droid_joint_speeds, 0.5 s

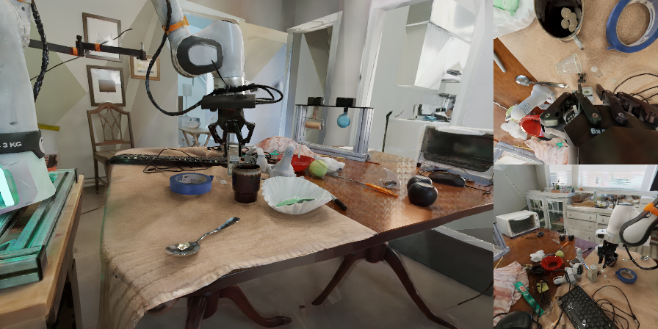R joints 5 9 -3 -143 10 160 -64, 510 18 93, 14 7 -99, -83 55 -9, 38. Camera 197 -658 236, 46 86 -23, 89 -46 6

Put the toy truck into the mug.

[0.01, 0.00, -0.01, 0.00, 0.00, 0.00, 0.00, 0.56]
